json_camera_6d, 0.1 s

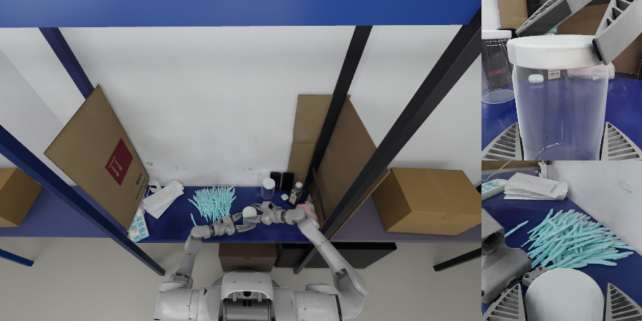R 54 307 1303, -72 8 69, 47 -68 56, 86. L 54 373 1380, 90 -13 42, 38 71 -60, 88. Camera 1358, -1 -63 -77
{"right": {"position": [0.054, 0.307, 1.303], "rotation": [-0.520, -0.725, -0.451, 0.466, -0.684, 0.562], "gripper": 0.086}, "left": {"position": [0.054, 0.373, 1.380], "rotation": [0.220, -0.694, -0.685, 0.376, 0.708, -0.597], "gripper": 0.088}}

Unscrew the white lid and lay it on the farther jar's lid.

{"right": {"position": [0.057, 0.308, 1.305], "rotation": [-0.560, -0.676, -0.478, 0.371, -0.721, 0.585], "gripper": 0.076}, "left": {"position": [0.056, 0.374, 1.379], "rotation": [0.231, -0.686, -0.690, 0.343, 0.721, -0.602], "gripper": 0.078}}
